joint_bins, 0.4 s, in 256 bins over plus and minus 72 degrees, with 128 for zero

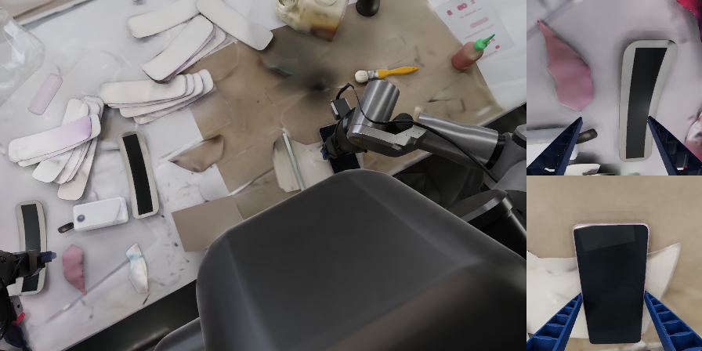R joints -8 -58 32 -111 135 -77 139, 228 -300 16, -1 0 -100, -18 -98 0, 77. L joints -51 83 -85 -73 -79 -42 108, 338 519 67, 7 6 -100, 32 94 8, 81. Camera 138 -11 905, 15 -8 -99, -46 -89 0

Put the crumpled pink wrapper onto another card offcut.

127 119 124 115 120 121 134 151 131 132 125 113 124 132 118 201
